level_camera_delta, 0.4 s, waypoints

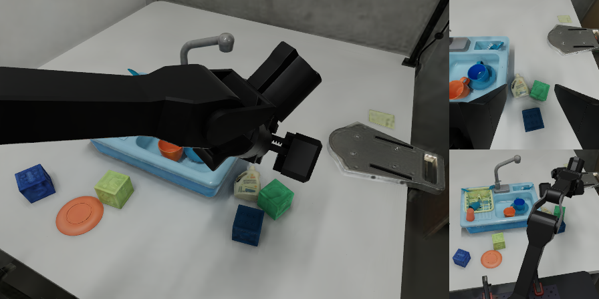R 68 357 343, 29 74 61, 89 2 -45, 65. Camera 569, 1 73 68, 100 -2 0

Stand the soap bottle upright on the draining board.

R485544519491547512501
